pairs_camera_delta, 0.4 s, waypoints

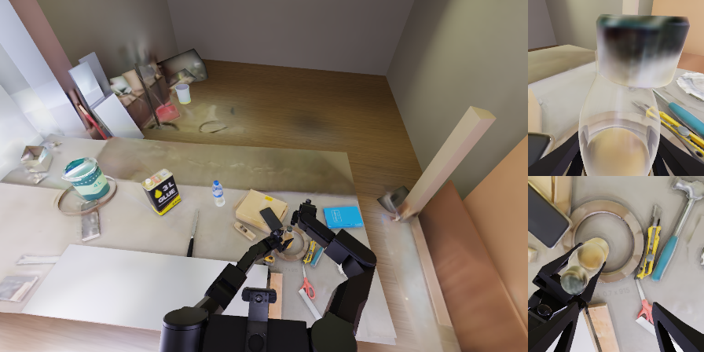R 186 252 1208, -3 60 80, 96 25 -15, 68. L 134 324 1328, 82 -29 49, 56 61 -57, 55. Camera 1281, 2 -69 -72

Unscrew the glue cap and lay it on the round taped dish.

R: position x=-37 y=+7 z=+31 rotation rx=-6.3 ry=+9.9 rz=+9.8 grip=+2 | L: position x=+13 y=+7 z=+0 rotation rx=-0.5 ry=+0.3 rz=+0.8 grip=-11
